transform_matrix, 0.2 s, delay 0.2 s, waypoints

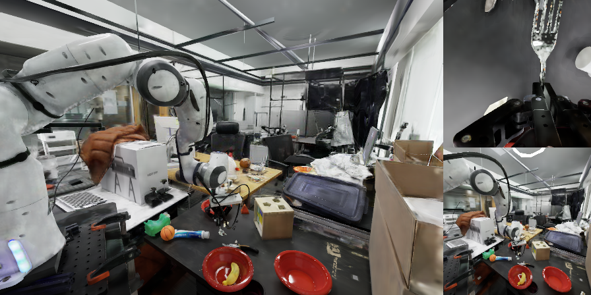R 589 65 55, 0 1 -100, -95 32 1, 7. Camera 169 -563 574, 56 80 -20, 82 -57 0
matrix: -0.316 -0.949 -0.003 0.589 -0.949 0.316 0.009 0.065 -0.008 0.006 -1.000 0.055; gripper: 0.007

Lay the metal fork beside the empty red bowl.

matrix: -0.698 -0.716 -0.006 0.578 -0.716 0.698 0.004 -0.060 0.001 0.007 -1.000 0.113; gripper: 0.000
